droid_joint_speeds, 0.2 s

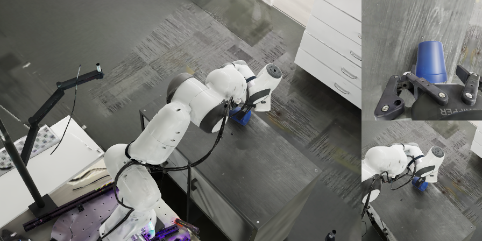R joints -8 40 12 -98 10 134 72, 653 75 400, -8 26 -96, 98 21 -2, 88. Camera -337 -623 2017, 38 43 -82, 75 -66 0

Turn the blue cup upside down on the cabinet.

[0.87, -0.07, -0.61, -0.09, -0.96, 0.13, 1.09, 0.00]
